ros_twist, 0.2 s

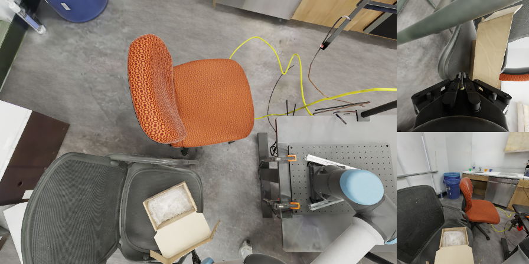R 598 360 513, 36 -80 -48, 20 -44 88, 5. Camera 557 -74 1868, 0 -15 -99, -100 2 0

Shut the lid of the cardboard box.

twist: {linear: {x: 0.023, y: -0.048, z: -0.023}, angular: {x: 0.00, y: 0.00, z: 0.00}}
gripper: {position: 0.004}
